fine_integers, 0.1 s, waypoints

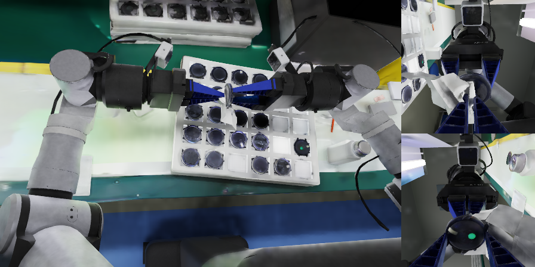R 361 36 241, 0 100 1, 0 1 -100, 48. L 359 67 240, 1 -100 -1, 2 -1 100, 8. Camera 128 217 739, 28 -20 -94, -5 -98 19
36124,3606,24062,-15651,36,-8,4766,35873,6712,23974,15777,178,-94,838

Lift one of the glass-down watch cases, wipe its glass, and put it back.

36028,3636,23704,-15778,10,-18,3064,35877,6420,25615,15739,85,-2,0
